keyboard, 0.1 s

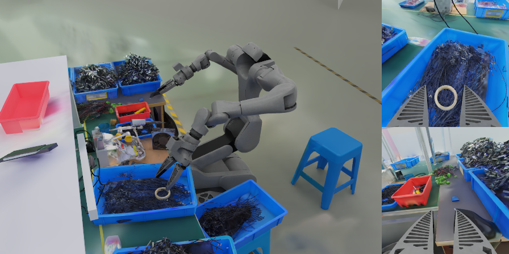R -194 1037 1934, -82 47 -34, -31 14 94, 49. L -120 1016 1068, -56 76 -35, -53 0 85, 81. Camera 1111, 0 56 83, 100 0 0

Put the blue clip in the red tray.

R> a14 f5 i2 l2
